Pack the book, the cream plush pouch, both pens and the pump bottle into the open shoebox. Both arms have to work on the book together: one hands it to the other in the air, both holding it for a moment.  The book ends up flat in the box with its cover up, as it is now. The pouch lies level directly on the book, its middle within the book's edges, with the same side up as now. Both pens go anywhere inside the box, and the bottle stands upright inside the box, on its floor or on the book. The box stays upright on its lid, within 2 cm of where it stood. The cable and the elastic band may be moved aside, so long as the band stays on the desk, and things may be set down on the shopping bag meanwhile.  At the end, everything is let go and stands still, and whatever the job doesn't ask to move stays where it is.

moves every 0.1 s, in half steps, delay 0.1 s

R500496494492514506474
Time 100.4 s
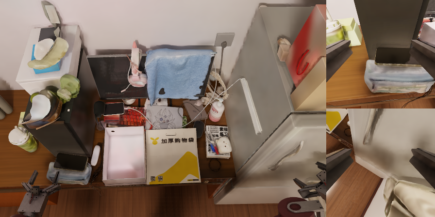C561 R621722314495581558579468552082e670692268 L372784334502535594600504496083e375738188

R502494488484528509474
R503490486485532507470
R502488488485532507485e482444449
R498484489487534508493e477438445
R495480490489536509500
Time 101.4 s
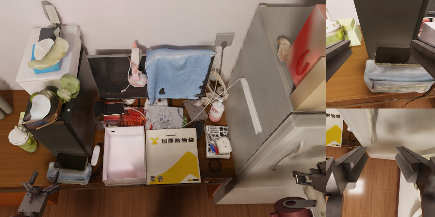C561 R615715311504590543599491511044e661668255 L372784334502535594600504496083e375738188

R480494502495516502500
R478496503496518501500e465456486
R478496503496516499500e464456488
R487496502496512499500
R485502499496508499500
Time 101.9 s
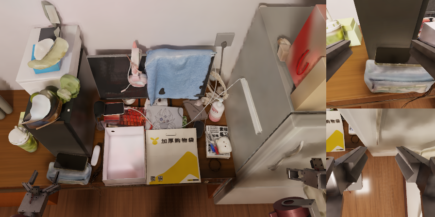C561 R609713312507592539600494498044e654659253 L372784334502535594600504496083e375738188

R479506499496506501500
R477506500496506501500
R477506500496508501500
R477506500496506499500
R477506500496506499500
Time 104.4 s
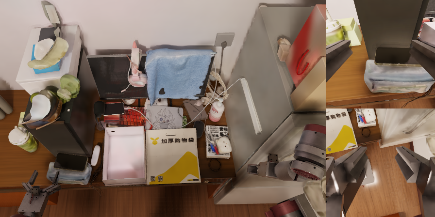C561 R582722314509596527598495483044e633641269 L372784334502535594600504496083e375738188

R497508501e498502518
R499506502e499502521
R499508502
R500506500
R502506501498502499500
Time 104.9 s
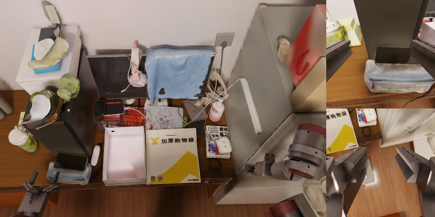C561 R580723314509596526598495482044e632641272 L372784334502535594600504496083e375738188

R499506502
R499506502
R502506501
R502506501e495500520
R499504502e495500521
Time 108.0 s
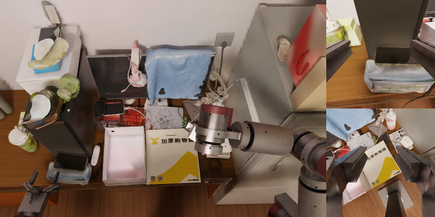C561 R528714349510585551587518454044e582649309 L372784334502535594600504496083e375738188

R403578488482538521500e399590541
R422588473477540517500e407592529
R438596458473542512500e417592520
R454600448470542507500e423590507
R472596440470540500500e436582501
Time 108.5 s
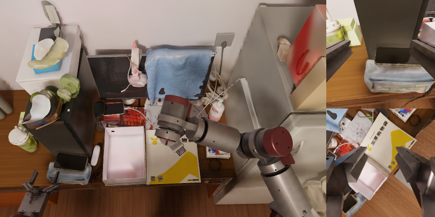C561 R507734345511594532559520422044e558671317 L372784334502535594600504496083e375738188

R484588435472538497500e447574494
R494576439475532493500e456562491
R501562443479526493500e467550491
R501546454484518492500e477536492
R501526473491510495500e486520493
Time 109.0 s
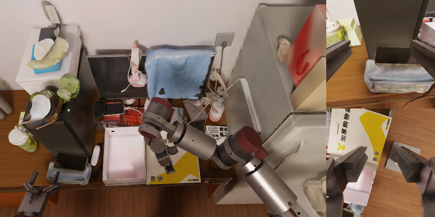C561 R504753330520598506532499405044e546687316 L372784334502535594600504496083e375738188

R500510487e496508499
hold
hold
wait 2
R501504503500498500500e499502502
R501514509500494500500e501512504
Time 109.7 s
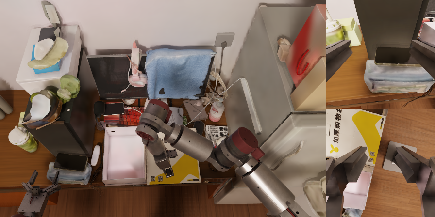C561 R504755328522598503529496404044e544690316 L372784334502535594600504496083e375738188

R499528516503490499500e499524508
R498542523503484499500e501536511
R497554527503478499500e504550514
R496566530504476499500e505562516
R493576533506474500500e507574515
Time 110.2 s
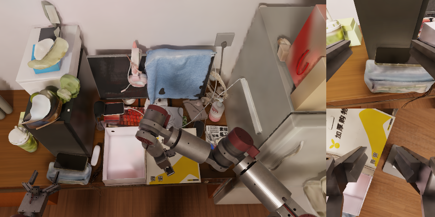C561 R504765333522597509543498410044e545698318 L372784334502535594600504496083e375738188

R492582535506470502500e511582512
R491590533506468502500e514592509
R488592534508468503500e516600501
R488590530509468505500e520606492
R490588528511468506500e524612485
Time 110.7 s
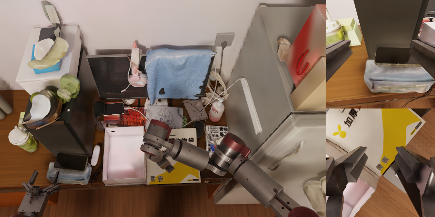C561 R500786343515596522568507427044e548721319 L372784334502535594600504496083e375738188

R495586526513472505500e528612474
R503580522514476503500e529608464
R512574519514478503500e533608452
R523566519516480501500e539606443
R538558517517486500500e542598434
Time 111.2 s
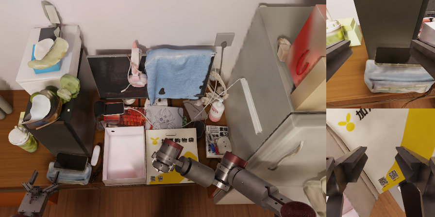C561 R500805352504592539584518449044e555748311 L372784334502535594600504496083e375738188

R554550515516490495500e543590426
R570542512516492491500e543580420
R585534506517498489500e544570416
R599526502515500486500e545560414
R609518497514502484500e543550411
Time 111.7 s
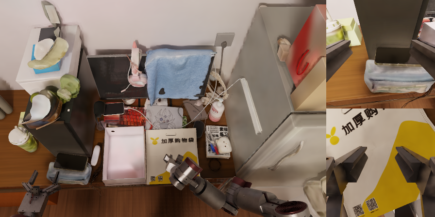C561 R517814357506583555590520461044e566769292 L372784334502535594600504496083e375738188

R617512492512504483500e540540414
R618506488509506480500e538530420
R613502484507506479500e531522428
R601498482507506481500e529516434
R592496479504506482500e524510443
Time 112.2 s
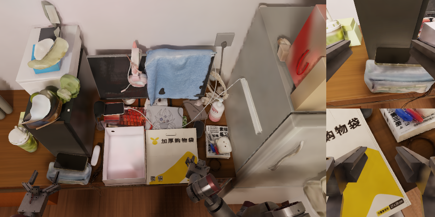C561 R546815355521575563591508460044e575778272 L372784334502535594600504496083e375738188

R576494482503504484500e519506456
R556496485502504488500e516504467
R533498490500502494500e507502481
R512500496e503500492
hold
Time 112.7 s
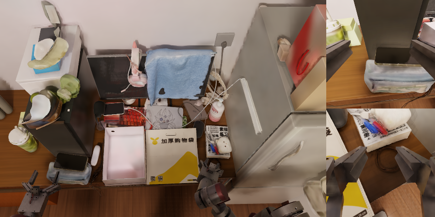C561 R561813352531571564590500457044e579780263 L372784334502535594600504496083e375738188

hold
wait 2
R493504502
R485510501
R489518502e514502528
R495522502e524506534
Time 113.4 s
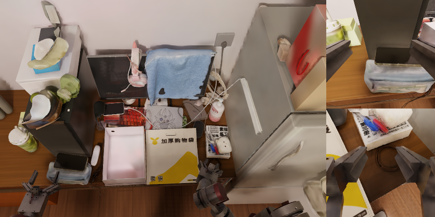C561 R560815352531571564590500457044e580780263 L372784334502535594600504496083e375738188

R502522505
R502522505
R501524503
R502524501e519502519
R502524501e519502524
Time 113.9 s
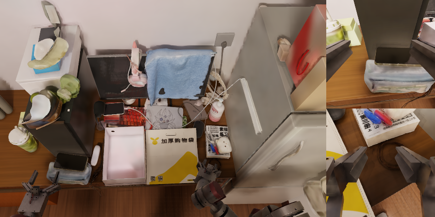C561 R559821353531571564590500457044e583780266 L372784334502535594600504496083e375738188

R502520505
R499516502
R500512500
R500508500
R500508500e509500516
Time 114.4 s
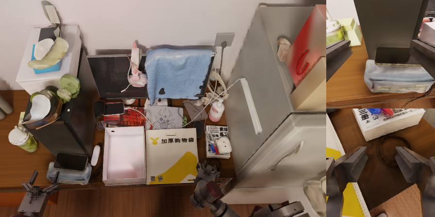C561 R559825353531570564590500457044e586781269 L372784334502535594600504496083e375738188

R500506500500500500495e507500515
R501500504501500498495
R500500500500500500489
R500498500500500500489
R502500501500500500489
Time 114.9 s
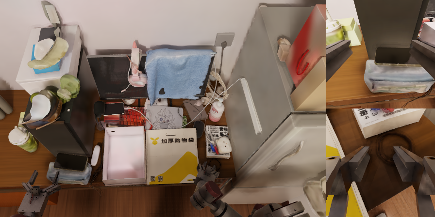C561 R560827353531570564590499457034e587781270 L372784334502535594600504496083e375738188

R500500500500500500489
R500500500500500500489
R500500500500500500489
R500500500500500500489
R500500500500500500491
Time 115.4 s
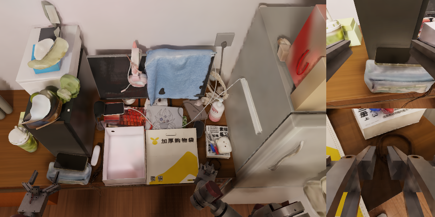C561 R560826353531570564590500457015e587781270 L372784334502535594600504496083e375738188

R500500500500500500493
R500500500500500500494
R500500500500500500495
R500500500500500500495
hold
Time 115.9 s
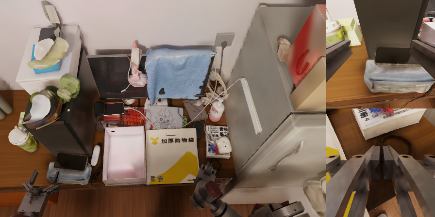C561 R560826353531570564590500457004e587781270 L372784334502535594600504496083e375738188

hold
R500500500500500500505
R500490500
R498480499
R496476501
R493474502
R489476501e492496523
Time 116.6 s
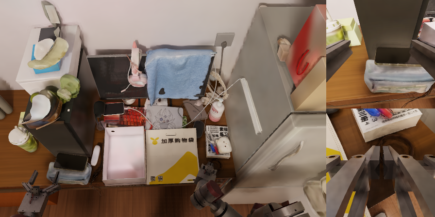C561 R560823353532570564590499457004e586781271 L372784334502535594600504496083e375738188

R489476501e493496527
R490474503
R489474502
R491484501
R497494501
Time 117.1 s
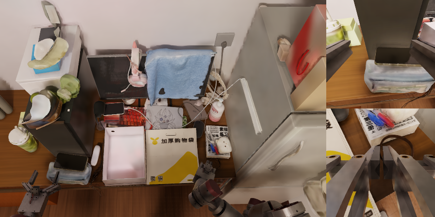C561 R557818353532570564590499457004e583780275 L372784334502535594600504496083e375738188

hold
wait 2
R479500518500494500500e486498504
R435498558500484500500e457490508
R405498584500478500500e436482514
R418496565501482503500e447484511
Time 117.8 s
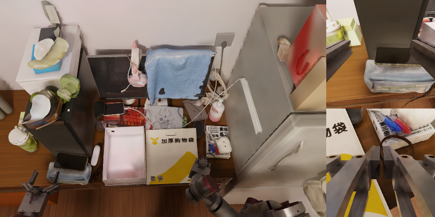C561 R549817361527570566593498464004e579779276 L372784334502535594600504496083e375738188

R460496529501492503500e475492504
R490498505
hold
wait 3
R501510503
R501518504
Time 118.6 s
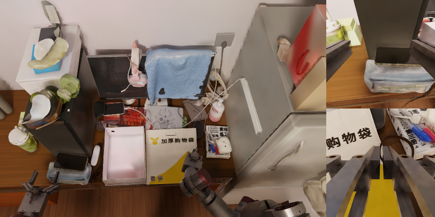C561 R541817367522570568595499470003e573777278 L372784334502535594600504496083e375738188

R501520504
R501520504e517500525
R501522504e521500531
R503518510
R502508505500500500514
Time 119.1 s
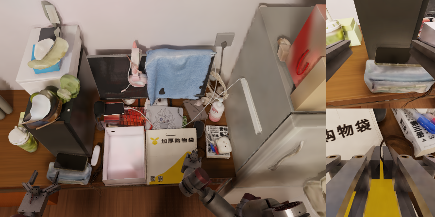C561 R540822368522570568595499470003e576777281 L372784334502535594600504496083e375738188

R502500501500500500508
R500496500500500500514
R500494500500500500509e507496522
R502488501500500500512e510496527
R507478505503500499507
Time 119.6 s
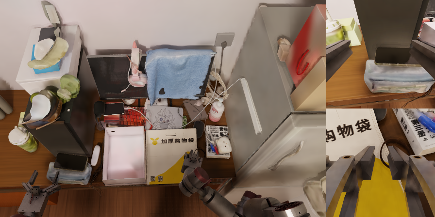C561 R541822368522571567595499470021e577777283 L372784334502535594600504496083e375738188

R508474503503500499509
R506476502503500499506
R506474502504500499508
R506474500504500499505e509496518
R508474501503500499508e509496522
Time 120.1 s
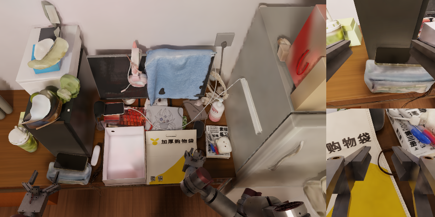C561 R542816368522569569595499470033e578776285 L372784334502535594600504496083e375738188

R509474505503500499505
R508474503502500501508
R506474500503500499505
R504484501
R502494501
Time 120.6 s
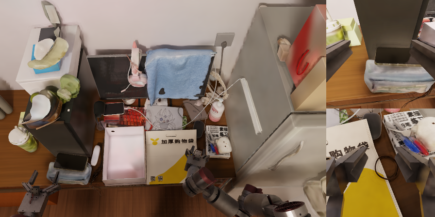C561 R544810368523567570595499470043e579776288 L372784334502535594600504496083e375738188

hold
hold
hold
R501500504e498500499
R504500518498500499500e495498502
R508498537495498496500e487496506
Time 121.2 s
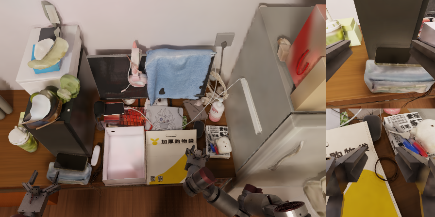C561 R544809370523567570595498470043e578775289 L372784334502535594600504496083e375738188

R513496553494498494500e482494511
R522496565494498494500e478492514
R530498574491496495500e478490514
R538500579489496494500e475488517
R547502580491496497500e474486519
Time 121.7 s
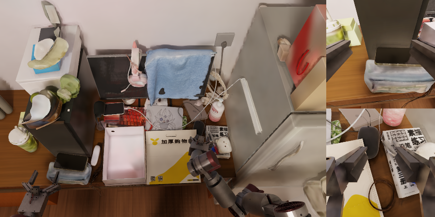C561 R551809386525570567596489475043e574774292 L372784334502535594600504496083e375738188

R552504577491496497500e476486519
R559506569491496497500e478484522
R559508563492496499500e480486521
R562512553494498500500e483486519
R557512543496498501500e486488516
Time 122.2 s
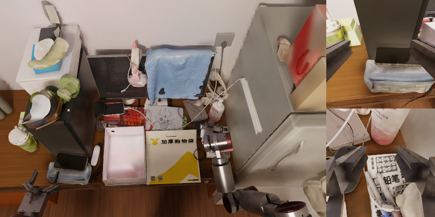C561 R566810404525575561597483481043e568770297 L372784334502535594600504496083e375738188

R546512531496498501500e488490515
R535510523e492492512
R521506514e495494507
R507502505e497498503
hold
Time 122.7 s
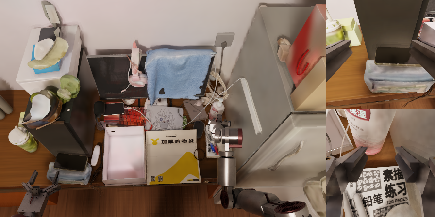C561 R575813411524576560597483483043e566768300 L372784334502535594600504496083e375738188

hold
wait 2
R499512502
R501524504
R501520503e527508507
R501520503e532508511
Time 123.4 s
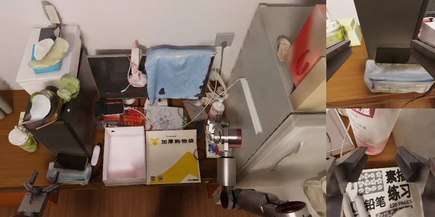C561 R574815412523576560597484483043e566768299 L372784334502535594600504496083e375738188

R505524504
R503520503
R501520503
R501526504e521504507
R499520502e522502510
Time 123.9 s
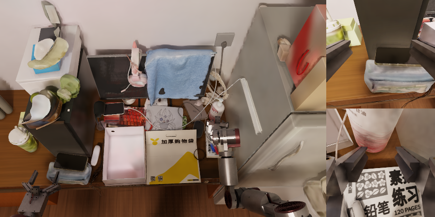C561 R574821412523576560597484483043e570770300 L372784334502535594600504496083e375738188

R506512502
R502510501
R500512500
R500510500
R502506494
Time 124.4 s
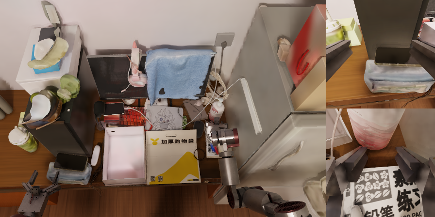C561 R574824413523576560597484483043e573771300 L372784334502535594600504496083e375738188

R501502492e513504500
R501502490e515504501
R503500491
R500502483494500500500
R500504477487500500500
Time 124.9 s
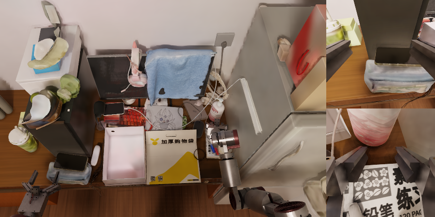C561 R575824411524577560597483483043e575772300 L372784334502535594600504496083e375738188

R498502474487500502500
R498500474487500502500
R500500475489500501500
R498502474491500501500
R498502474491500501500
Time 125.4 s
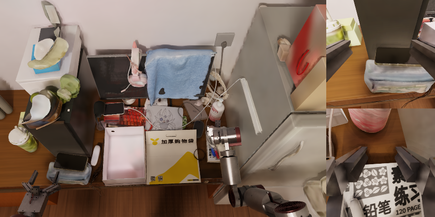C561 R575824404523583551597482485043e574770302 L372784334502535594600504496083e375738188

R498502474491502501500e508500507
R498502474491502501500e511500506
R500502475493500502500
R500500475493502502500
R501502473494502500500
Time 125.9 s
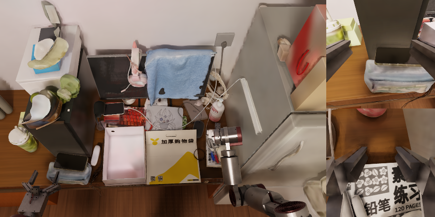C561 R574825398522587545597482486044e575770302 L372784334502535594600504496083e375738188

R500500475496502501500
R500502475495502502500
R501502473
R503500473496502501500
R503502473496504501500
